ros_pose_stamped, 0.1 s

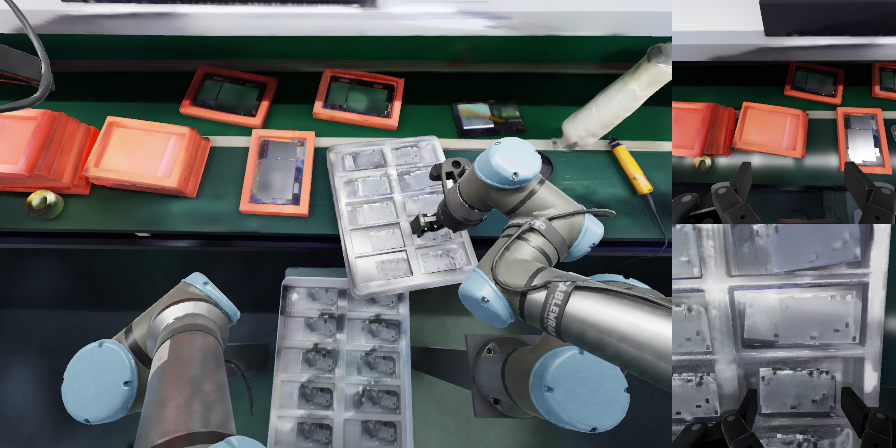R 304 -221 48, 2 5 -100, 16 -99 -4, 81. L 373 425 425, 48 2 -88, 2 -100 -1, 88. Camera 64 5 751, 34 1 -94, 1 -100 0
right_pose: {position: {x: 0.3037, y: -0.2215, z: 0.0485}, orientation: {x: -0.996, y: -0.081, z: -0.010, w: 0.022}}
right_gripper: {position: 0.0806}
left_pose: {position: {x: 0.3726, y: 0.4247, z: 0.4249}, orientation: {x: -0.969, y: -0.006, z: -0.247, w: 0.009}}
left_gripper: {position: 0.0876}

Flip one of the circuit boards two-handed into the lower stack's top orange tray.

right_pose: {position: {x: 0.3042, y: -0.2214, z: 0.0401}, orientation: {x: -0.996, y: -0.081, z: -0.010, w: 0.022}}
right_gripper: {position: 0.0802}
